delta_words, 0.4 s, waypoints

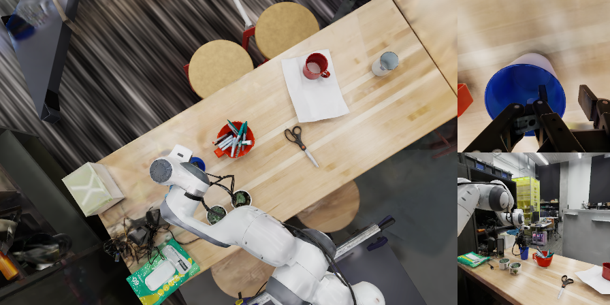R -162 1357 46, 9 100 2, -94 10 -31, 41. Camera 1439, 0 100 9, 100 0 0

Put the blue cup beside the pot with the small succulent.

R right 1 down 5 away 2 tipaway 1 close 1
